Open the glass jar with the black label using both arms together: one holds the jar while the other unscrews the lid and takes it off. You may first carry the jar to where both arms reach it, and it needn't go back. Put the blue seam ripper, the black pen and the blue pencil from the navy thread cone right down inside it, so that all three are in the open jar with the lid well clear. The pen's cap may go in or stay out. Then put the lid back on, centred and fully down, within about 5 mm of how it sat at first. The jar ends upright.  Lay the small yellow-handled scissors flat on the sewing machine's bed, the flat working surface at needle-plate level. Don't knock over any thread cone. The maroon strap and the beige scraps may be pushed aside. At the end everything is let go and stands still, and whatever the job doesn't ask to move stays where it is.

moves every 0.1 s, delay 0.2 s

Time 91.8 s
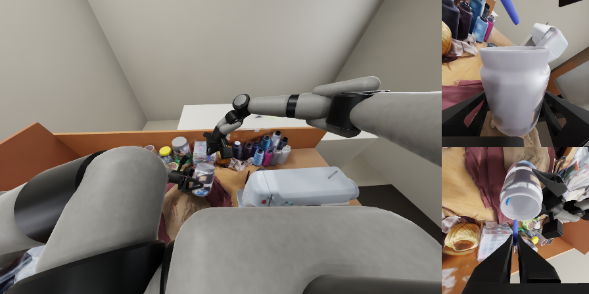C545 R483603343456589488419455462008e567527307 L479623320597522492508438422086e408551261

R499497499
R499497498
R499497499
R499497500
R500498500
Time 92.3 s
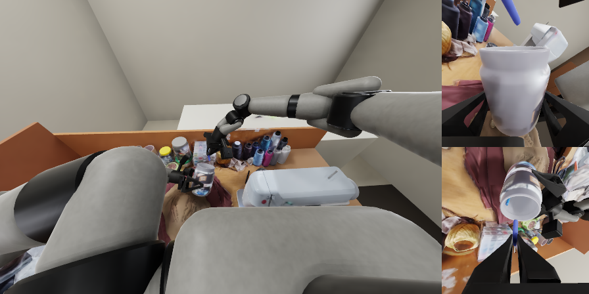C545 R483603342456589488419454463008e567527307 L479623320597522492508438422086e408551261

R500498500
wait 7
R497507492
R494514486
R495514487
R498513491
R498512493
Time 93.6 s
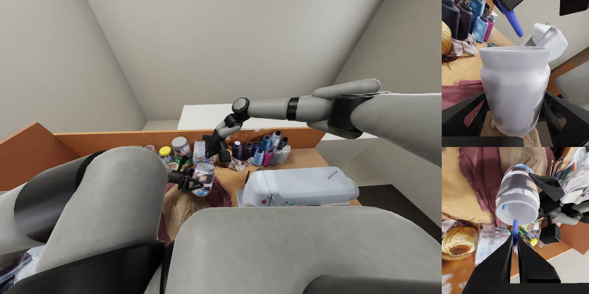C545 R481605339455588487420453463008e568528306 L479623320597522492508438422086e408551261

R498512491
R500509495
R500506497
R500506496
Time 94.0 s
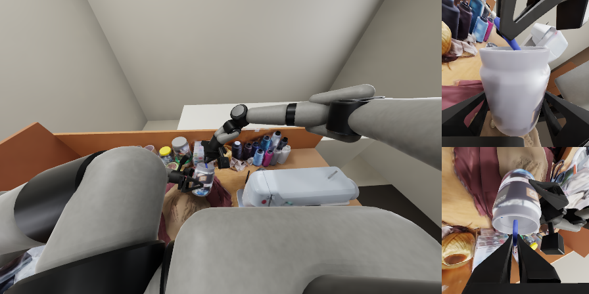C545 R480609336454588486420453463008e568530306 L479623320597522492508438422086e408551261

R500508494
R501509495
R500509496
R500508496
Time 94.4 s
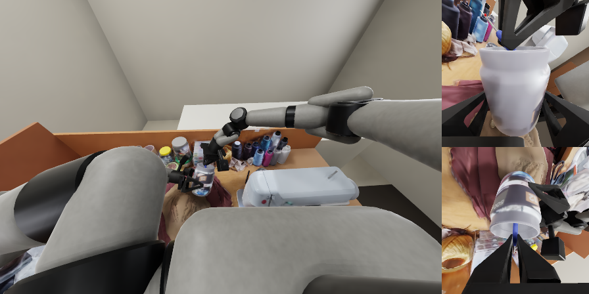C545 R479611334454588487420453463008e568531306 L479623320597522492508438422086e408551261

R501505497
R501503498
R501502500
R502502501
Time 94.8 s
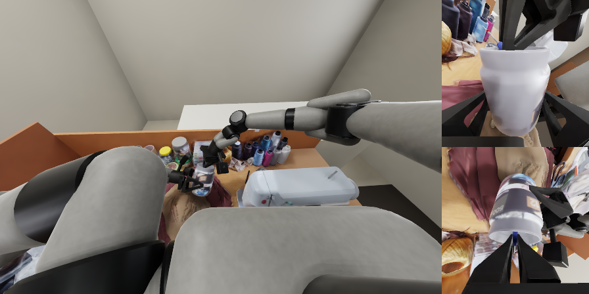C545 R479612333454588486420453463008e569532306 L479623320597522492508438422086e408551261

R502502501
R502502501
R501502500
hold
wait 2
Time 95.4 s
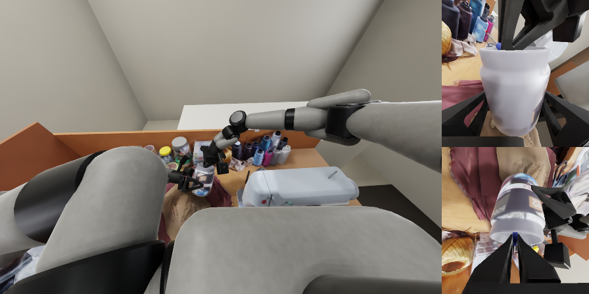C545 R479613333455588487419454463008e569533306 L479623320597522492508438422086e408551261

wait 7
R500499500500499499514
R500499500500499499510
R499498499499499500508
hold
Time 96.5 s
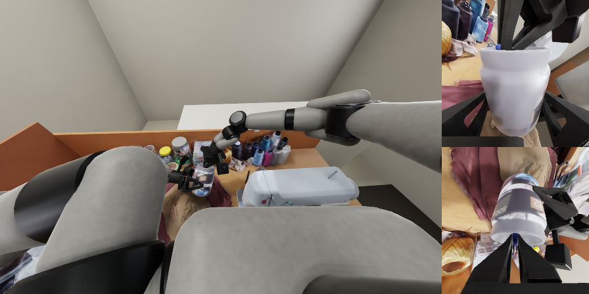C545 R479613333456589487419454463013e569533306 L479623320597522492508438422086e408551261

R500498500
R499497500
R502489508
R505480515
